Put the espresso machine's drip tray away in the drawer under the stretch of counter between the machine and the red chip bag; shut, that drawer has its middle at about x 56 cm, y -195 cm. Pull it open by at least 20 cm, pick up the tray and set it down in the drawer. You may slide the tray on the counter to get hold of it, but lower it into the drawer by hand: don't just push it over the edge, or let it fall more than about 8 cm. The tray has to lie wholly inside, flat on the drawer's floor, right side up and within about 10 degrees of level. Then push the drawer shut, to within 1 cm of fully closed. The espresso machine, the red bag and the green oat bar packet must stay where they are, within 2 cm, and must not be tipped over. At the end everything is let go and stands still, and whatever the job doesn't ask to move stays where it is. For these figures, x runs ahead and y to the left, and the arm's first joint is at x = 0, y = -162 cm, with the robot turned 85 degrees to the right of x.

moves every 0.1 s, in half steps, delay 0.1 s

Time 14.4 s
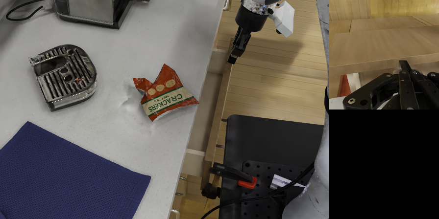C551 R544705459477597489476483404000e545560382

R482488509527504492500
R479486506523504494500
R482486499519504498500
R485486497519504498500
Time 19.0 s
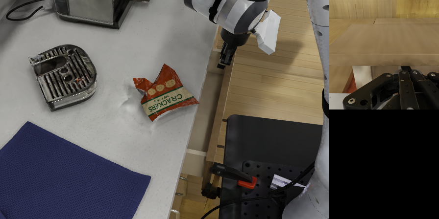C551 R539714463484598509475505403000e540564384

R595498478481506489500
R608498476477508487500
R613500469473510485500
R603502469476510486500
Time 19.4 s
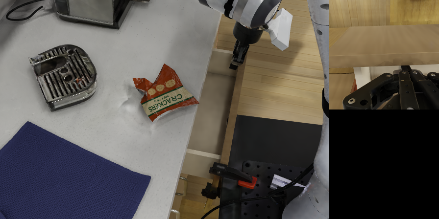C551 R549714462486599501474497403000e542564385

R605502468475510484500
R608502468473512485500
R596502470473510485500
R600502469473510485500
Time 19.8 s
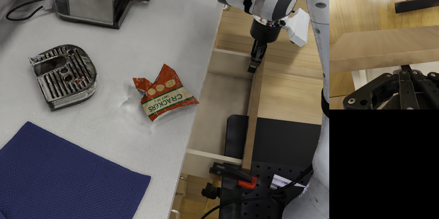C551 R562714458490599490471488405000e544564387

R608500468472510484500
R594502471475510484500
R593502472479508486500
R589502473486506488500
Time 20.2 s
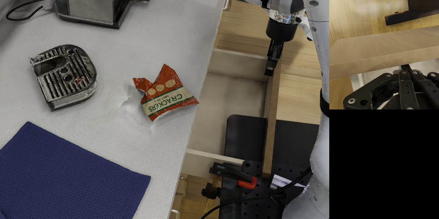C551 R573714455493598480468478408000e546566390

R562472479490506490500
R536442481493504491500
R498404481494502492500
R461370480495502494500
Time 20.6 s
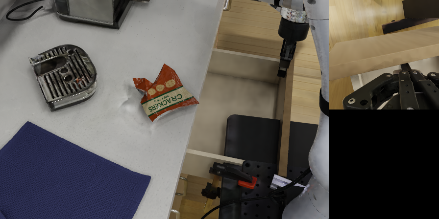C551 R581712454495597476466476409000e548566391

R422356470496500495500
R397356457499500498500
R386368443497498500500
R385378435
